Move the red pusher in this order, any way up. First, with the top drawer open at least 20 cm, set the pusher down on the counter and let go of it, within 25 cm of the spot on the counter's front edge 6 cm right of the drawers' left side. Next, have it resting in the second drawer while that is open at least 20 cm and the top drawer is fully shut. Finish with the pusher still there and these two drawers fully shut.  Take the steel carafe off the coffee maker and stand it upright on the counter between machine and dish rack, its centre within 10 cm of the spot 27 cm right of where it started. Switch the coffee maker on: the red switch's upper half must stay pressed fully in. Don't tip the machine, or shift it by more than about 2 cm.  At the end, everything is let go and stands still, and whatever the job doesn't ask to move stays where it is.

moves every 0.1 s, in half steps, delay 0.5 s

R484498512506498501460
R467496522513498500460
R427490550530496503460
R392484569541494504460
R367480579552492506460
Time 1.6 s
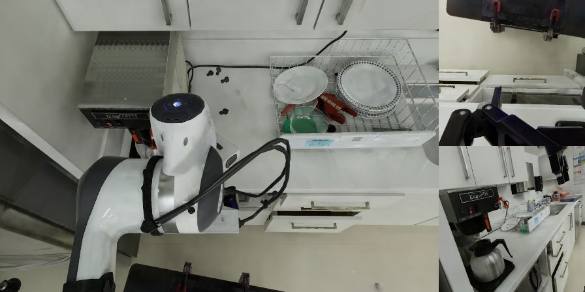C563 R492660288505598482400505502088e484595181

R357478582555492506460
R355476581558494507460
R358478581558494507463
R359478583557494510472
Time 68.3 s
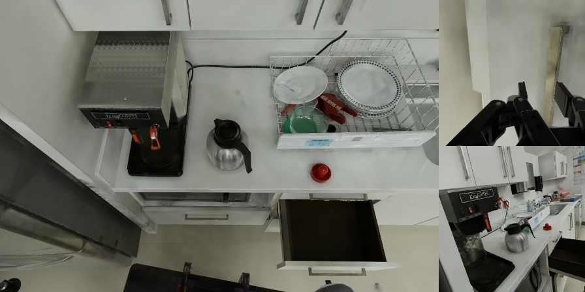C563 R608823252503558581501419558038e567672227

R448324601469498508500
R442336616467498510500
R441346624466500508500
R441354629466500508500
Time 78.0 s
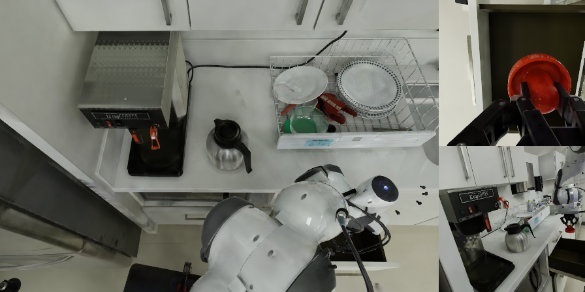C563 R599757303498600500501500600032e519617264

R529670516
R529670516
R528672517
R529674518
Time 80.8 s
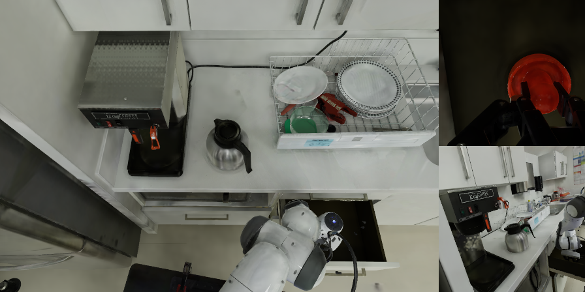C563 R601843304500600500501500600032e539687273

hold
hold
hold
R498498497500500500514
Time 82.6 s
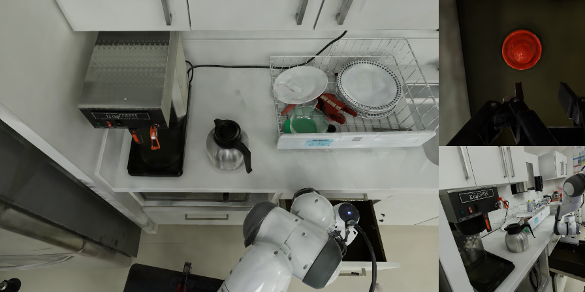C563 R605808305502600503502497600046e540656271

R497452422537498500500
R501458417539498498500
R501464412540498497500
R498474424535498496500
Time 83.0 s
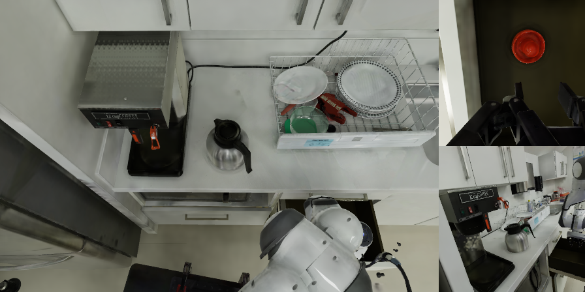C563 R605798294500599517502483599046e548642257

R496490421535498496500
R493508420538498497500
R488520437534498499500e511552344
R486534438537498500500
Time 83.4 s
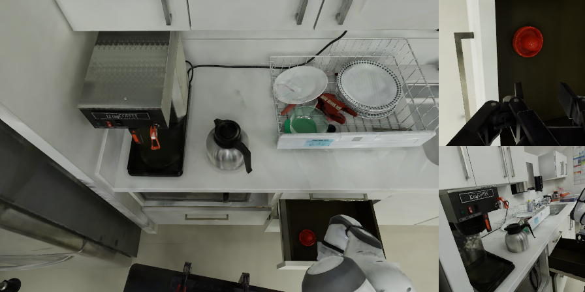C563 R606793282500593536503464593046e558638231

R487544440540498500500
R489546446539498498500
R494560449539498498500
R499570456540500497500
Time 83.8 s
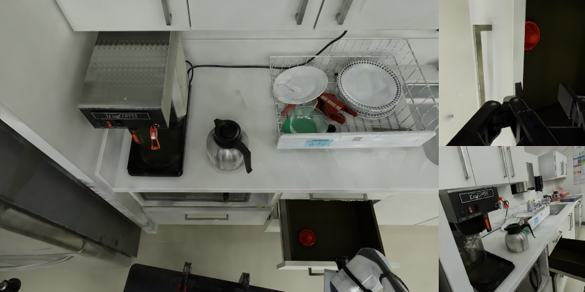C563 R608791268501585552502448585046e562640204

R503568470533498498500
R504584482529498498500e502606463
R502596493526498498500
R504594502522498499500
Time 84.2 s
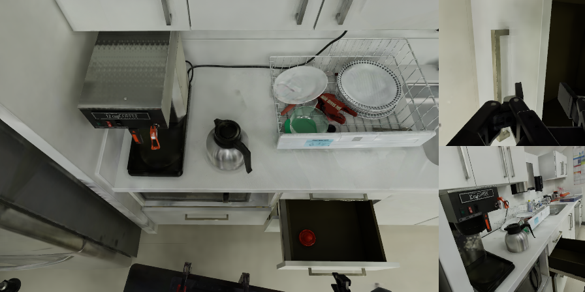C563 R606796256501575566502434575046e561648185

R504602512522498499500
R504608519520498497500
R504594519516498498500
R503580540510500497500
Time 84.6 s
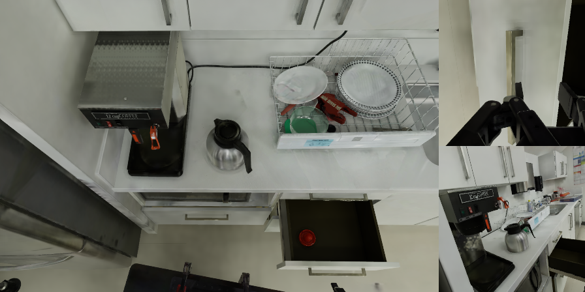C563 R606804251501563577502423563046e559661174

R503564560508498497500
R502548583e524552565
R504538599e527542577
R505530606
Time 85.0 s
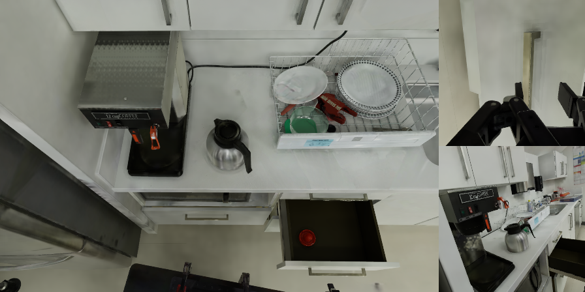C563 R606816252501556583502417556046e560674173

R505524611
R505522601
R503520605
R502520613e519526586
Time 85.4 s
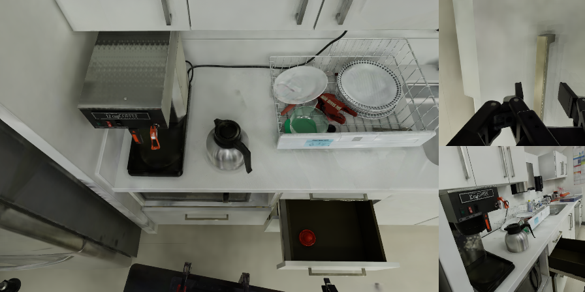C563 R606822260501553585501415553046e560683177

R502520616e519524593
R503520618
R503520620
R503520618
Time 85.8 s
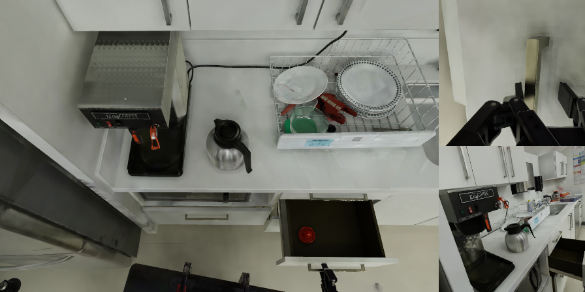C563 R606822273500553585500415553046e563686185

R502520616
R502520616e505524604
R502520613e503522608
R502520616
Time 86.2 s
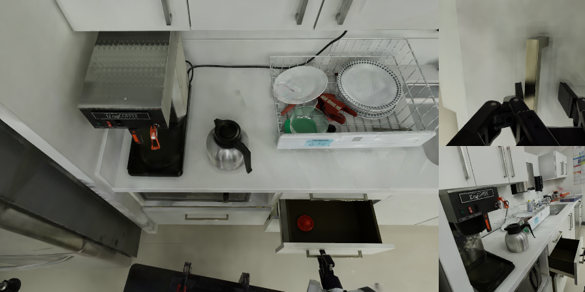C563 R606823288500552585500415552046e565688194

R500520617
R501520614
R499520613e484524612
R499520606e480522610
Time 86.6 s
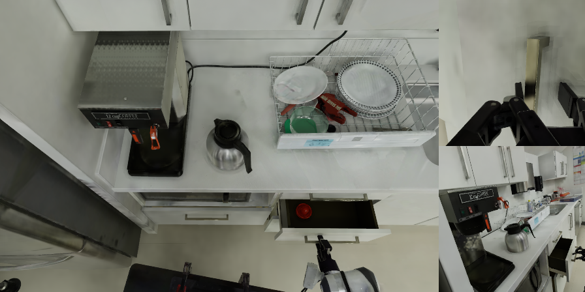C563 R607823302501552585501415552046e566690204

R500518590
R499518578
R499518566
R499520556e478516571
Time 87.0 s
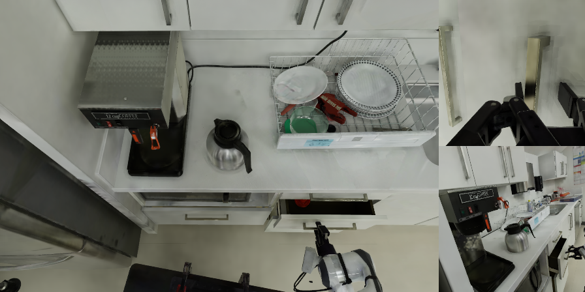C563 R607823317500552585499415552045e566692216

R498520541e481510564
R498520537
R496516535
R495512536
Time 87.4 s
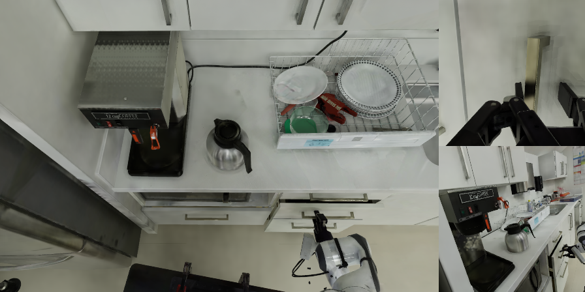C563 R607823328500553585499415553045e565693226

R495512536
R493512538e479506556
R494512539e477506560
R494512535
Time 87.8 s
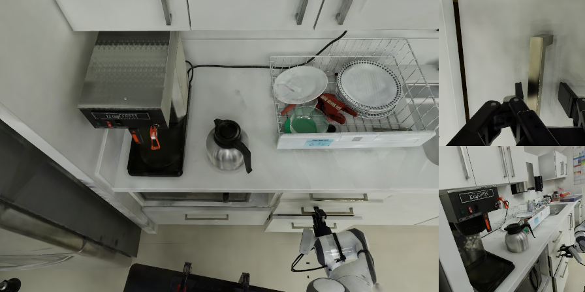C563 R608824332501553585500415553045e563694232

R494508529
R494506522
R500500500
R500500500
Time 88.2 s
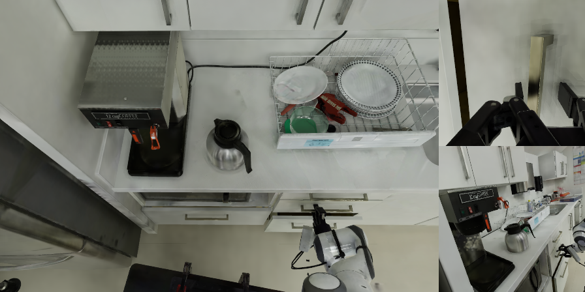C563 R608824334501553585501415553045e562694235

hold
hold
R494504502
R491504502
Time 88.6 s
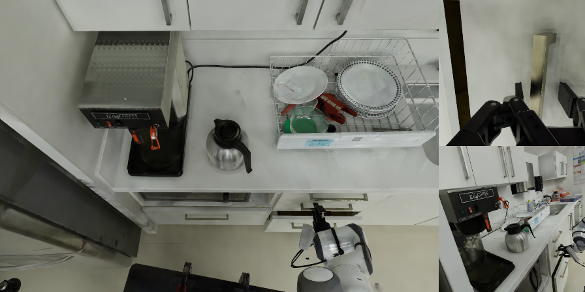C563 R608824335502553585500415553045e561695237

R491506502
R491498492
R490492480
R491472452
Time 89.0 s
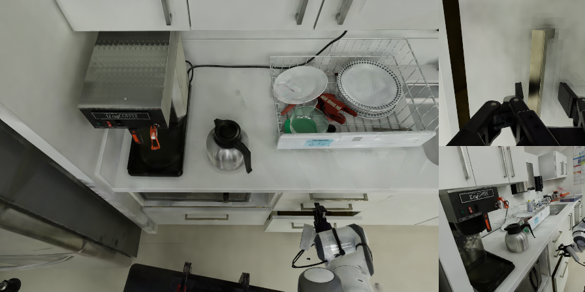C563 R610824335502552585500415552045e561695237

R493454423
R495438399e539400438
R493430388e538386431
R488430394
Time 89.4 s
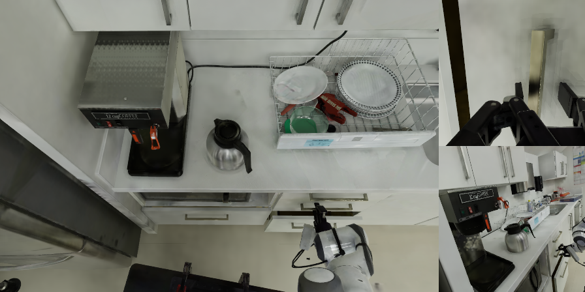C563 R609824335502553585500415553045e562693235

R482434409
R478446434
R478458454500498500500
R480472473
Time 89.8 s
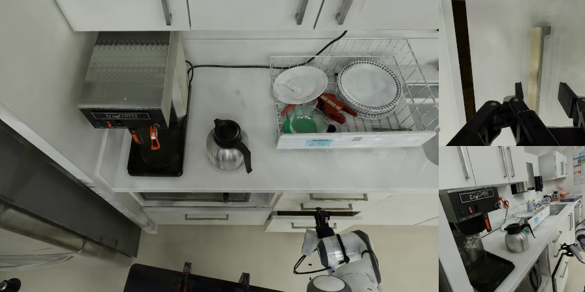C563 R610819325502553585501415553045e565687230

R484482485
R488488491
R492490493
R496492495
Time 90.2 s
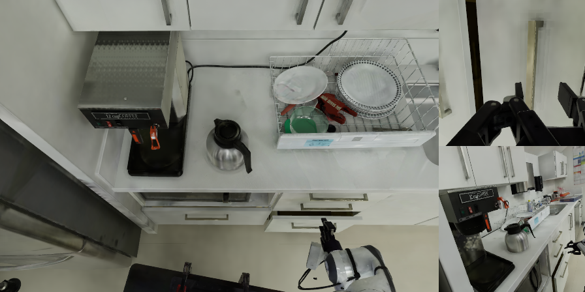C563 R610812314501553585502415553045e568677223

R499494496
R502496499
hold
hold
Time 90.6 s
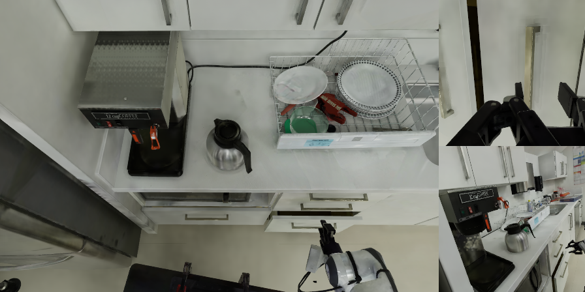C563 R608811313500553585502415553045e569674222

hold
hold
hold
hold
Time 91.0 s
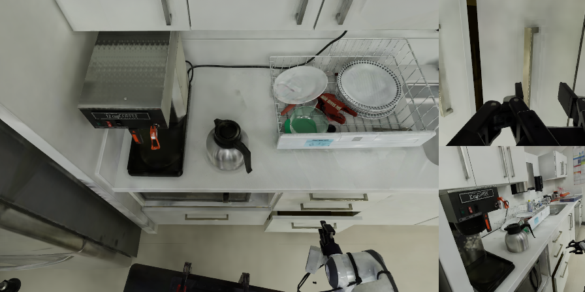C563 R608810312501553585501415553045e569673221

hold
hold
hold
hold
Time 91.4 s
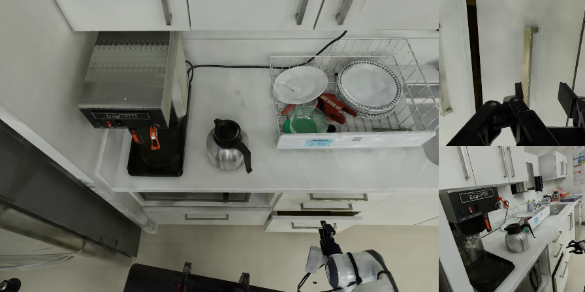C563 R608809312501553585501415553045e569672221

hold
hold
hold
hold
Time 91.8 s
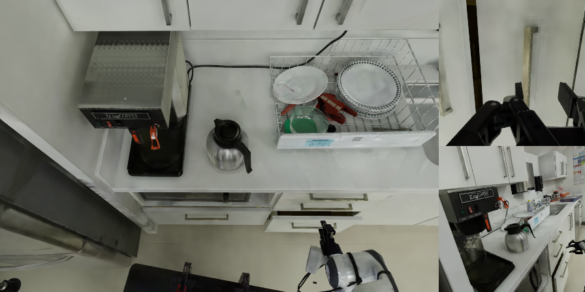C563 R608809312501553585501415553045e569672221

done
